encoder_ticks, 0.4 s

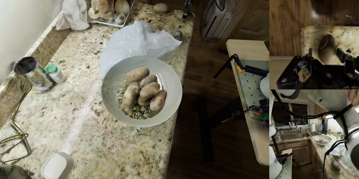R joints -20 26 -28 -119 21 141 -50, 389 -433 28, 0 0 -100, 22 98 0, 68. Camera 615 361 585, 4 -46 -89, -100 -7 -1
1822,2346,1726,690,2291,3651,1475,68

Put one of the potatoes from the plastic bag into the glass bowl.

1862,2251,1702,667,2206,3594,1475,81
